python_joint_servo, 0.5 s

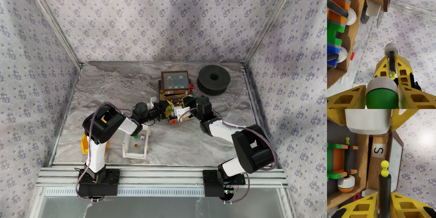R joints 24 86 33 29 -6 -91, 372 -120 132, 78 47 -42, 38 17 91, 10. L joints -40 116 42 68 25 -104, 337 -49 121, 45 -89 -11, 30 3 95, 29. Camera -138 -15 952, 49 1 -87, 1 -100 0
right.servo_j([0.414, 1.506, 0.573, 0.502, -0.112, -1.581])
right.gripper.move(0.010)
left.servo_j([-0.690, 2.028, 0.727, 1.192, 0.443, -1.810])
left.gripper.move(0.029)

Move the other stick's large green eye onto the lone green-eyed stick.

right.servo_j([0.414, 1.508, 0.580, 0.507, -0.109, -1.576])
right.gripper.move(0.000)
left.servo_j([-0.716, 2.051, 0.773, 1.234, 0.376, -1.810])
left.gripper.move(0.019)
